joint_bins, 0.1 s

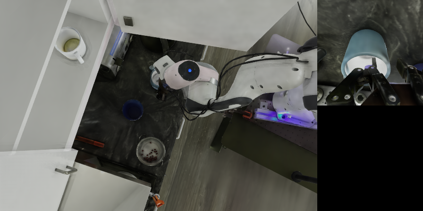R joints 37 12 -14 -133 8 161 -3, 550 223 67, 27 9 -96, -31 95 1, 44. Camera 452 444 1462, 4 -11 -99, -90 -44 1

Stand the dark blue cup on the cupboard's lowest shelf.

130 120 125 126 123 123 132 128
